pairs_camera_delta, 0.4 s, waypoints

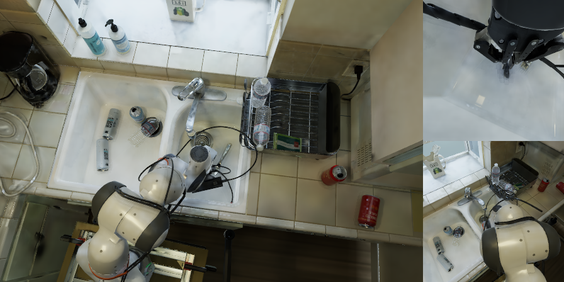R -44 165 1464, -1 34 94, 98 -20 8, 13. Camera 1289, 0 -29 -96

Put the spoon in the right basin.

position x=+12 y=+1 z=+26 rotation rx=+0.0 ry=+1.1 rz=-1.5 grip=-13
